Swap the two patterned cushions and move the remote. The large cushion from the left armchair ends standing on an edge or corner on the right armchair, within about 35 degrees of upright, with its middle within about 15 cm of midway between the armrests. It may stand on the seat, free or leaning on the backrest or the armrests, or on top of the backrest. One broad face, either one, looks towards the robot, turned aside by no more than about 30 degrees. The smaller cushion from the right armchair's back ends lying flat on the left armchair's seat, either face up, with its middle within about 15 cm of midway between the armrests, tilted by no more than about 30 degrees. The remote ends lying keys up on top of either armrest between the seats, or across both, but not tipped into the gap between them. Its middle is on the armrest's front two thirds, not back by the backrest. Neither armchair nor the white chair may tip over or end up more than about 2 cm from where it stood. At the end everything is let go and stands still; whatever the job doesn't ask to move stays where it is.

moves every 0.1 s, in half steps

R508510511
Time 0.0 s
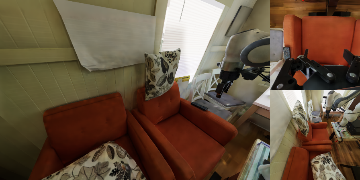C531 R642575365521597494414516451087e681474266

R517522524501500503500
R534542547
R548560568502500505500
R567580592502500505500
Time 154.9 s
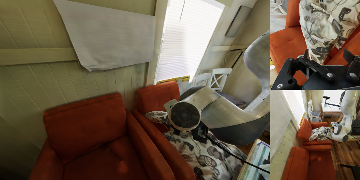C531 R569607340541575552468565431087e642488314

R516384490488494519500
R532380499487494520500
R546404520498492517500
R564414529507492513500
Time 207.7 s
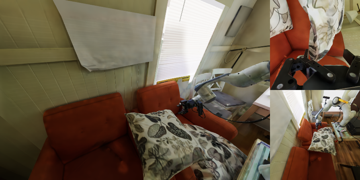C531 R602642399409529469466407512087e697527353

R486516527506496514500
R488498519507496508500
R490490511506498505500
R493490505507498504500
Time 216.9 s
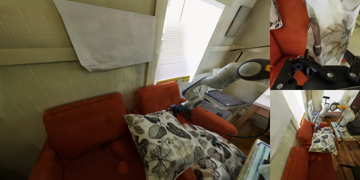C531 R575650392408526471470405508087e659528356

hold
R496500500
R496500500
hold
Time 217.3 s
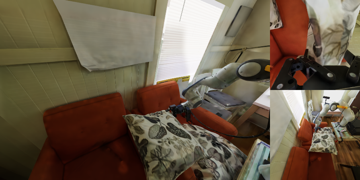C531 R574650392408526471471405509087e659529356

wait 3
R497500501
R496502500
R496502498500498500460
R498502499500498500460
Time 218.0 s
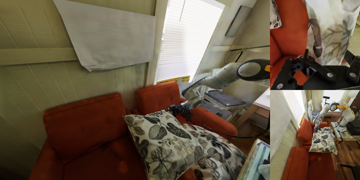C531 R574650393408526471471405508084e659529356

R501502498500500500460
R501504498498500499460
R501504498498500499460
R501504498498500499460
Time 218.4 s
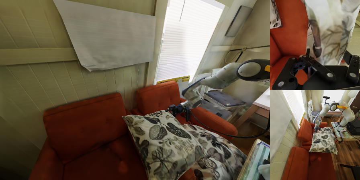C531 R574650393408526471471405508080e659529356

R501504498
R501504498
R501504498
R501504498
R501504498
R501504498
R499504497
R499504497
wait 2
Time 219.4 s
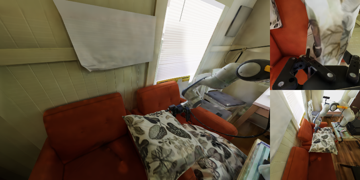C531 R574650393408526471471405509080e659528356

hold
R499496493502502496490
R498488490504504493490
R498482486505506487490
R497476480507510483490
R498468474506510480490
R498462470508510480490
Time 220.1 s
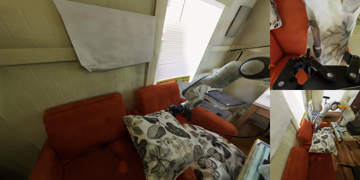C531 R573650392408530475467406510079e658525354

R502458467508508480490
R503458468508510480490
R504458466508510480490
R505456464508510481490
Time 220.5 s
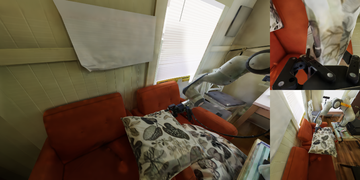C531 R572646390410538480460409510079e656517350

R503456463508508481490
R502456462508508481490
R502454462507508483490
R503454461507508483490
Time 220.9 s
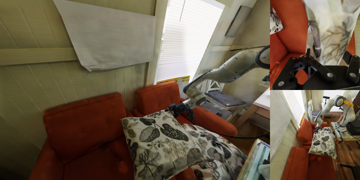C531 R572643387412545484454412510079e654510345

R503452461507508483490
R503452461507508483490
R502450462507508483490
R502450462507508483490
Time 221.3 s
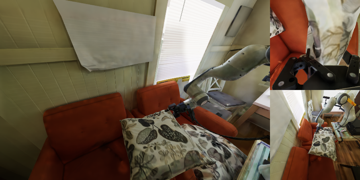C531 R571640384415551488448415510079e653503340

R502450462507508483490
R502448462506508485490
R505456469504506488490
R508462477504504493490
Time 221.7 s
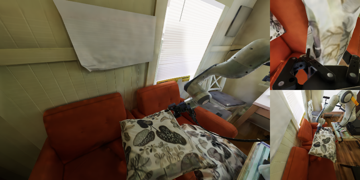C531 R570637380418556491443419511079e651499335

R511468483505504496490
R511472488
R510472489
R507472490
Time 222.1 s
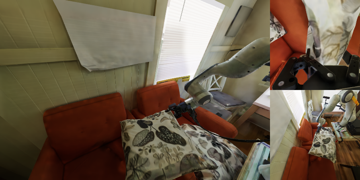C531 R570637379418557492442419512079e651497334

R506472492
R505474496
R502480501
R500488504
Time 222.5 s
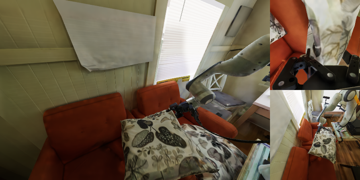C531 R571634377419558493441420510079e652494331

R500496509
R497500510
R496502512
R496502512
R497502510
R497502510
R497502510
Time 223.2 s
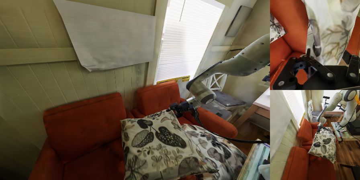C531 R571633378419558494441420510078e652494330

R497502510
R498502508
R498504504
R497506501
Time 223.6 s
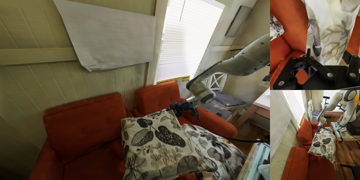C531 R571633379419558495442419510078e652494330

R498506499
R496506498
R496504498
R496504498
R497502496
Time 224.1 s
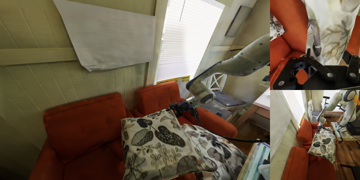C531 R571633379419558494442419510078e652494331

R497502496
R500500496
R500500496
R500500496
R493494487499500497490
R489490478500502496490
R483484468502504492490
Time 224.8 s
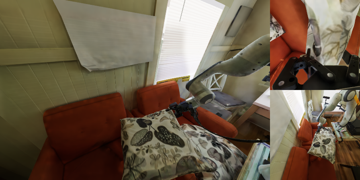C531 R570633379418557494442419511078e652494331

R481482463503504490490
R482478457505504487490
R488472453506504485490
R491470452507504483490
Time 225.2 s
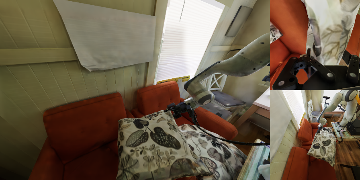C531 R565632375420559497441420512078e650493329

R495468450507504483490
R494468452507504483490
R492472451506502485490
R490474454506502485490
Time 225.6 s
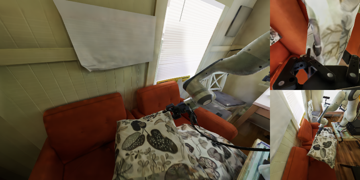C531 R561630371422563499437423512078e648491324

R491476457507502483490
R490476459505502482490
R489476460505502482490
R488476462505502482490
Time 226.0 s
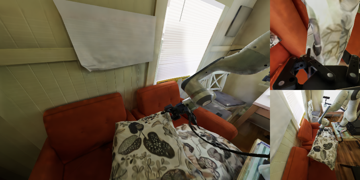C531 R557628366426567500434426511078e646489321

R486478463507504483490
R484480467507504483490
R483480468508502481490
R481482472508502481490
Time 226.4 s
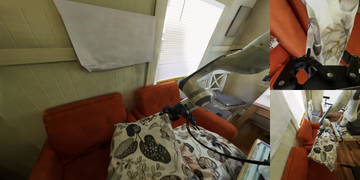C531 R552626362429571502430429510077e644488318

R482482475508502480490
R481482476508502480490
R481484476510502481490
R480486478510502481490
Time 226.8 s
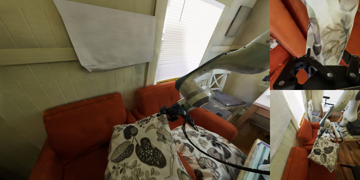C531 R547625359434575504425434508077e641488315

R481488481510502481490
R480490483508502481490
R477492483508500481490
R475494487508500480490
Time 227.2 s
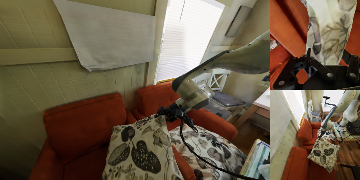C531 R543622355439579506421439506077e639488313

R473498491510500481490
R481502497508502484490
R492506503508502489490
R502506510506502492490
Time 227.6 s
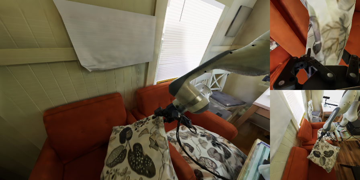C531 R539621352443582506418442505076e637489313

R508506515506502492490
R510504516506502492490
R511504517506502492490
R513504514507502495490
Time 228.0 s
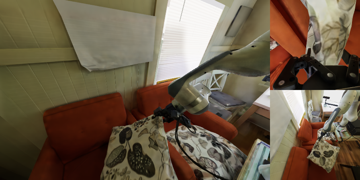C531 R539622352444583507418444505076e636490313

R512504511505500496490
R511504508
R506502505
R507502504
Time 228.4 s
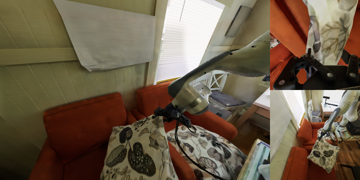C531 R540622353445583509417445504074e636490313

R505502503
R504502500
R504502500
R503502499
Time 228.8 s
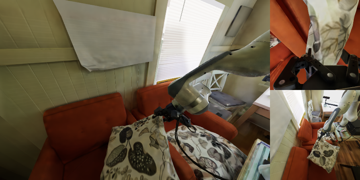C531 R540622354445583509417445504074e637490314

R504502497
R502502496
R503500495
R503500495
R489500487502500496490
R473502479505498491490
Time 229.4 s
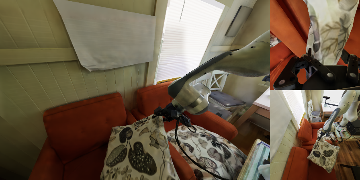C531 R540622354446584509416445503074e636490313

R461502471505498487490
R452504462506498485490
R452506454506498485490
R457504453506498485490
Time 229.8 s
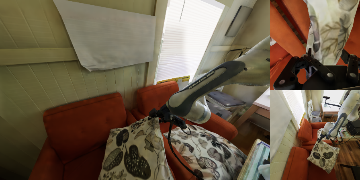C531 R532623351452587512413451501073e629491306

R463508458503496486490
R465510468500496487490
R464516474500496487490
R458520480499498488490
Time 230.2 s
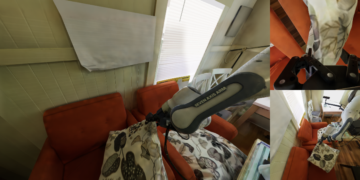C531 R527624345457589513410457497073e624492295

R451526486499498488490
R447532488498498490490
R446536492497496496490
R447540497496494500490
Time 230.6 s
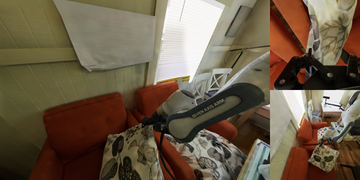C531 R522629342460591513408461495072e618496292

R449542503494494503490
R449540507492492507490
R451540511491492509490
R450540510492492511490
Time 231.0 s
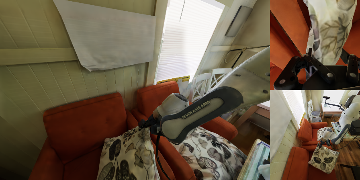C531 R517635341459591509409460493072e615500296

R458528507493494510490
R467516503496496507490
R475506500
R480500499
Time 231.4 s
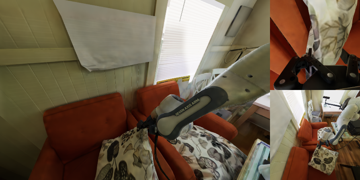C531 R514639342457590506410457492072e613504302

R483496498
R481496497
R481494497
R484494496
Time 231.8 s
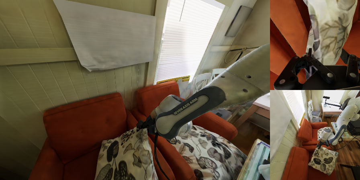C531 R514639343456590506410457491072e613505302

R487492495
R489492494
R491490495
R495490497
